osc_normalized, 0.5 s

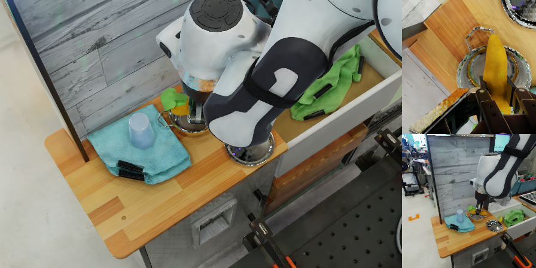R 630 77 52, 17 0 -99, -81 57 -14, 22. Camera 196 341 928, 38 -24 -89, -54 -84 0

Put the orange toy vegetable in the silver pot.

[-0.003, -0.001, 0.004, 0.000, 0.000, 0.000, 1.00]
